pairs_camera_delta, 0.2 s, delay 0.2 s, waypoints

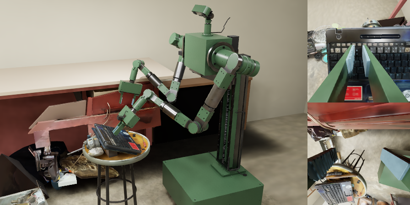R -192 1 2278, -26 94 23, 89 14 43, 86. L -215 167 1817, -64 76 0, -39 -33 86, 15. Camera 909, 0 -94 -34

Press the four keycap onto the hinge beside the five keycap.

R: position x=+0 y=+0 z=+0 rotation rx=+0.0 ry=+0.1 rz=+0.1 | L: position x=-6 y=+11 z=+0 rotation rx=+0.1 ry=+0.1 rz=-0.3 grip=-15
